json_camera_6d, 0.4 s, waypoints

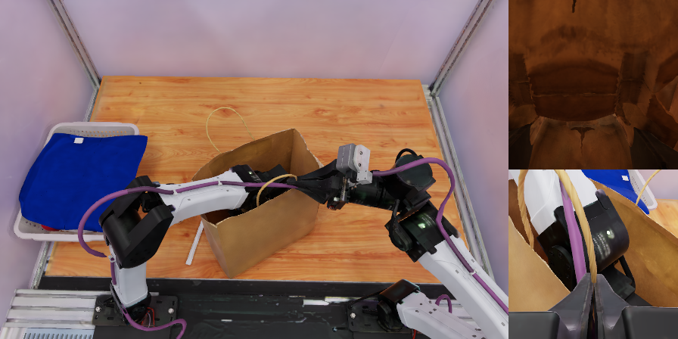R 76 24 698, -98 -19 7, 20 -92 34, 3. L -18 170 965, 11 50 86, 50 72 -49, 62. Camera 959, 0 -51 -86
{"right": {"position": [0.076, 0.024, 0.698], "rotation": [0.003, -0.347, -0.938, 0.203, -0.918, 0.340], "gripper": 0.003}, "left": {"position": [-0.018, 0.170, 0.965], "rotation": [0.860, -0.480, 0.171, 0.497, 0.718, -0.487], "gripper": 0.062}}

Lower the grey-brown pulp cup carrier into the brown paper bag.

{"right": {"position": [0.076, 0.025, 0.698], "rotation": [0.001, -0.334, -0.942, 0.198, -0.924, 0.328], "gripper": 0.000}, "left": {"position": [-0.027, 0.178, 0.965], "rotation": [0.857, -0.471, 0.208, 0.509, 0.716, -0.478], "gripper": 0.069}}
